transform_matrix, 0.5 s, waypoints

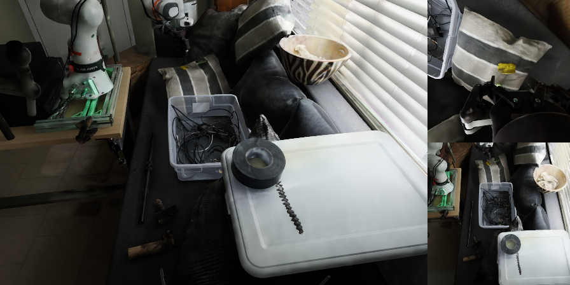R 412 464 -43, 6 1 -100, -50 86 -2, 87. Camera 366 -1152 624, 11 75 -66, 99 -15 0
matrix: -0.862 -0.504 0.056 0.412 -0.505 0.863 0.010 0.464 -0.054 -0.019 -0.998 -0.043; gripper: 0.087

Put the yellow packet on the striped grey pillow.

matrix: -0.860 -0.507 0.058 0.414 -0.508 0.861 -0.005 0.463 -0.048 -0.033 -0.998 -0.043
